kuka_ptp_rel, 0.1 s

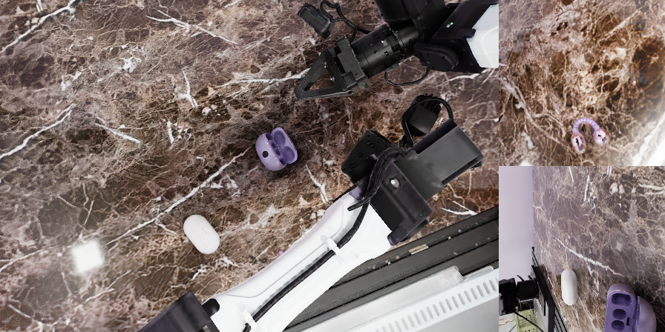R joints 32 110 58 7 -54 45, 316 -76 97, -1 91 -41, 10 -41 -91, 24. L joints -76 140 124 -49 -15 -16, 187 -146 75, 35 -33 -88, -81 -58 -10, 45. Camera 124 88 753, 17 -7 -98, -38 -93 0

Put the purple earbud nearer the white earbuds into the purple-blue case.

R: GRIP(23.8)
L: PTP_REL {A1 -0.33, A2 1.13, A3 0.67, A4 -0.05, A5 -1.08, A6 -2.59}
L: GRIP(44.2)
